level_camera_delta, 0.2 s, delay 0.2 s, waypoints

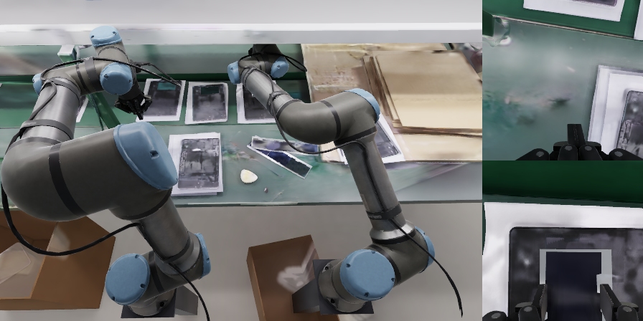R 75 901 984, -1 98 17, 100 0 7, 51. L -370 734 656, 0 100 0, 98 0 18, 0. Camera 941, -1 85 53, 100 1 0

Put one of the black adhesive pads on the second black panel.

R509511527500502500461 L500500500500500500499
